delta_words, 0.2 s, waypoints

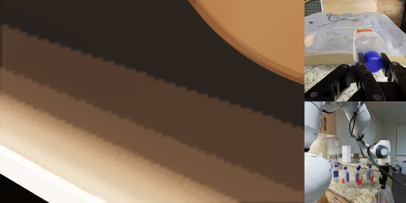R 44 677 1120, 1 100 -1, 84 -1 -54, 30. Camera 741, 0 63 78, 100 0 0

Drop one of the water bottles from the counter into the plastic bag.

R left 5 down 7 away 5 tipaway 1 close 30
